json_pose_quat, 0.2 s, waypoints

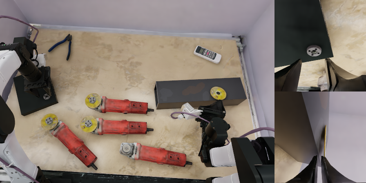R 337 -361 87, 95 -17 -26, 25 -5 97, 6. L 366 370 62, 0 0 -100, 18 -98 0, 46. Camera 42 -24 822, 41 -1 -91, 3 -100 2
{"right": {"position": [0.337, -0.361, 0.087], "rotation": [0.469, 0.609, 0.507, 0.391], "gripper": 0.006}, "left": {"position": [0.366, 0.370, 0.062], "rotation": [0.001, 0.996, 0.092, 0.001], "gripper": 0.046}}

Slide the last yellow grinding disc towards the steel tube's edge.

{"right": {"position": [0.334, -0.361, 0.083], "rotation": [0.465, 0.612, 0.511, 0.385], "gripper": 0.007}, "left": {"rotation": [0.001, 0.996, 0.092, 0.000], "gripper": 0.045}}
